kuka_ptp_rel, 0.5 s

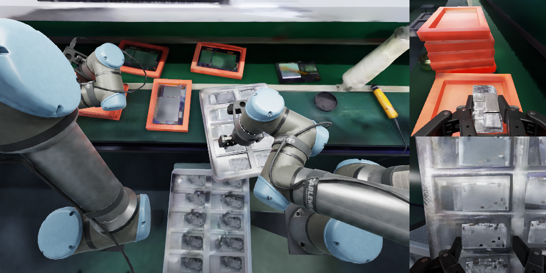R joints -29 -84 -139 -43 92 51, 282 -107 61, 2 6 -100, 17 -98 -6, 81. L joints -78 -116 -123 -8 138 -62, 527 534 90, 13 79 -60, 99 -13 3, 43. Camera 64 5 751, 34 1 -94, 1 -100 0

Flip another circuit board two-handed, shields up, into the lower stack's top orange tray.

R: GRIP(80.1)
L: PTP_REL {A1 -0.09, A2 -1.02, A3 0.05, A4 1.96, A5 1.04, A6 1.20}
L: GRIP(32.4)
